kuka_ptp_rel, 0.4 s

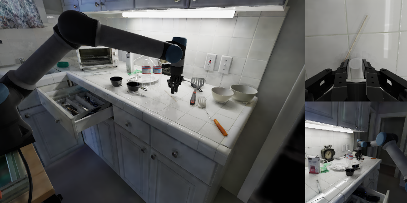R joints -209 -39 53 -103 -90 -119, 771 -281 253, -1 0 -100, 100 0 -1, 26. Camera 67 -769 620, 64 61 -47, 70 -72 2

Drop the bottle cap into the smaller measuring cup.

GRIP(0.0)
